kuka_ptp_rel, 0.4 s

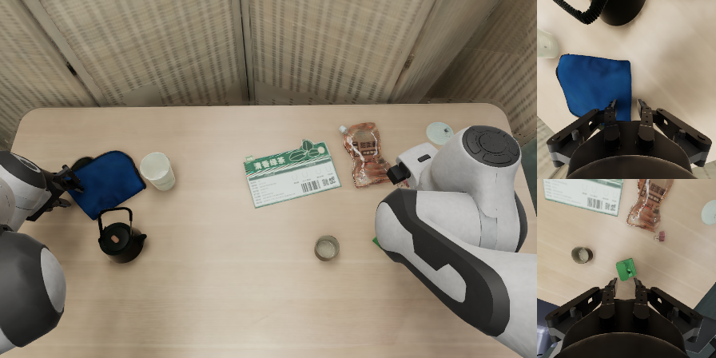R joints -7 -7 -2 -149 -2 143 -75, 432 -317 162, 1 -2 -100, 39 -92 2, 32. L joints 2 39 21 -109 -44 143 148, 596 468 26, 15 -17 -97, -64 73 -22, 40. Camera 213 -20 903, 41 -2 -91, -6 -100 -1

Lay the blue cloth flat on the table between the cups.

R: PTP_REL {A1 -0.55, A2 -0.35, A3 -0.85, A4 0.64, A5 -0.07, A6 -1.07, A7 -1.51}
R: GRIP(31.6)
L: PTP_REL {A1 1.82, A2 -0.47, A3 -1.99, A4 -0.19, A5 1.72, A6 0.73, A7 -1.00}
